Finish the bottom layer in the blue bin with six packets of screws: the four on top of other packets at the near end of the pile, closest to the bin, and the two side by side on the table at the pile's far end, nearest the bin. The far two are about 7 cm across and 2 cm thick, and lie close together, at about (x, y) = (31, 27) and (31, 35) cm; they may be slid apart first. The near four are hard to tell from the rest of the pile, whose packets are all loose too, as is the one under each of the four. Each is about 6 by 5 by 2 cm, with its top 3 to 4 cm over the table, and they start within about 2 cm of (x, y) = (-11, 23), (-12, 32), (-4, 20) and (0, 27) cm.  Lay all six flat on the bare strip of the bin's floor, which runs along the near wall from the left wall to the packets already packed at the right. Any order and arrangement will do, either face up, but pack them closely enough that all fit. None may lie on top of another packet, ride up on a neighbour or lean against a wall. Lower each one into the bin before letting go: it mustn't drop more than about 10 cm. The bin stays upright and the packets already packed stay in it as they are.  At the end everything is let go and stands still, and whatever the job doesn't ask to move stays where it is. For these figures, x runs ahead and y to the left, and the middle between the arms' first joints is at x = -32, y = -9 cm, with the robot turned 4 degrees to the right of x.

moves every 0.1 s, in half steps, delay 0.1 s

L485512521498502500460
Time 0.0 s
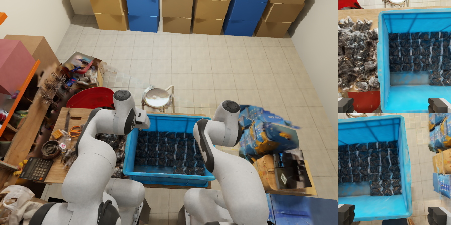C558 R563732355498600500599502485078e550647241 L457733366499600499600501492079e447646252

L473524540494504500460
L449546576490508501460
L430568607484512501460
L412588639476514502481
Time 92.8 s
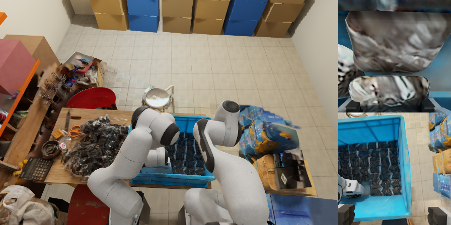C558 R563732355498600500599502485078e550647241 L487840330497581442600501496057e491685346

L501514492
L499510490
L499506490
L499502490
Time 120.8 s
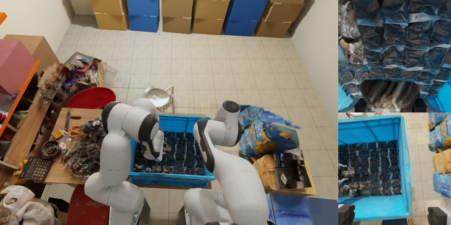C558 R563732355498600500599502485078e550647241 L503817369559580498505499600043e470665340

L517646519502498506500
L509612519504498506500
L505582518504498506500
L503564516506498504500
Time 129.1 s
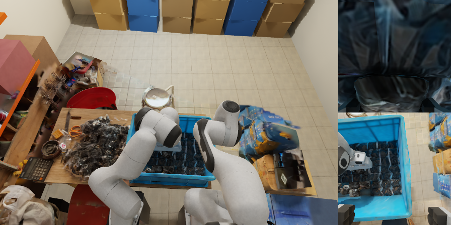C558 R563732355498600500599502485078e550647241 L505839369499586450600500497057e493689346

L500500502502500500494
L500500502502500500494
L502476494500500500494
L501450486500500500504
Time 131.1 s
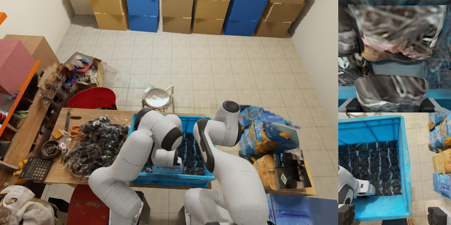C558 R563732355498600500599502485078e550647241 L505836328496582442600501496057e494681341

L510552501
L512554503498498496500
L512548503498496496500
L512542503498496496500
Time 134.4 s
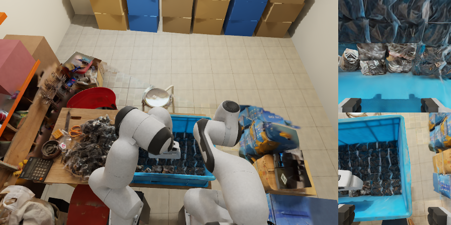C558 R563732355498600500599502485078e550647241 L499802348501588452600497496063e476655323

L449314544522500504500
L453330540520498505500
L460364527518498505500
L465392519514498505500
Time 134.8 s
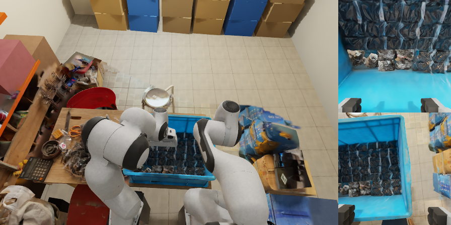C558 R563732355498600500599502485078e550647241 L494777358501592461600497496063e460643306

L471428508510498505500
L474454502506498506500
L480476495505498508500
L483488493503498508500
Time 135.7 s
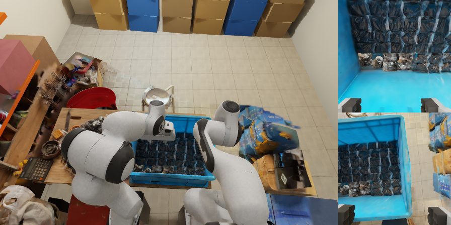C558 R563732355498600500599502485078e550647241 L490768360500594465600498496063e452640297

L493492492
L498492494
L500496498
hold
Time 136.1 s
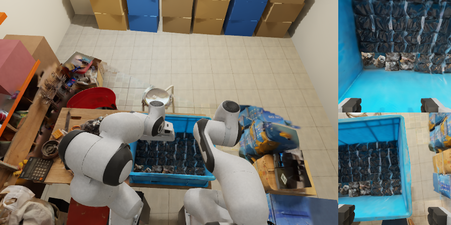C558 R563732355498600500599502485078e550647241 L489767359500594466600499497063e451640296

hold
L502504500
L502504502
L502504502
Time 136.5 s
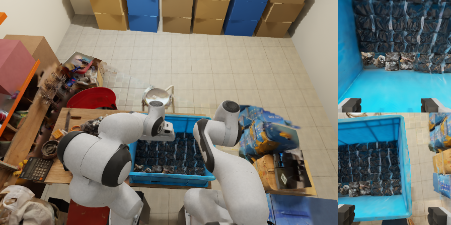C558 R563732355498600500599502485078e550647241 L489767359500594466600499497063e451640295

L502504502
L500504502
L500504502
L500504502
L500504502
L500504502
L500504502
L500504502
L500504502
L500504502
L500504502
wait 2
L502500504
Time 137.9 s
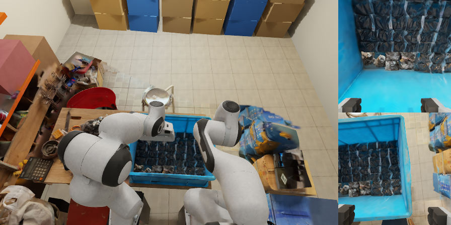C558 R563732355498600500599502485078e550647241 L489767359499594466600500497063e451640295

L502500504
L502498504
L502498504
L502498506
L502498504
hold
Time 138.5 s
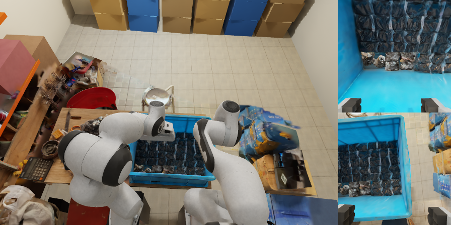C558 R563732355498600500599502485078e550647241 L490767359499594466600499497063e451640295

done
